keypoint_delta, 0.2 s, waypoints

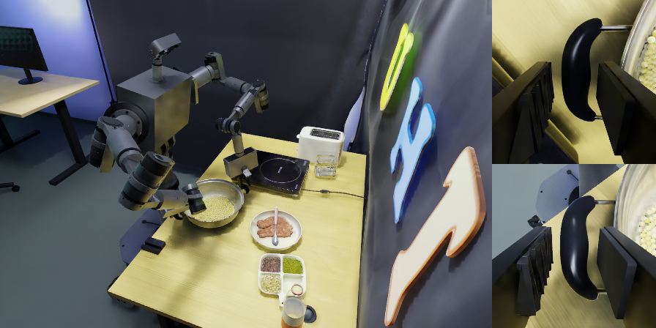R -286 849 891, -36 81 47, 85 7 53, 33. L -6 846 1075, 13 99 1, -85 11 -52, 31. Camera 939, 0 56 83, 100 0 0

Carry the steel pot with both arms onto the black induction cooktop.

R497504504504502499496502494 L502505500503500502495502498
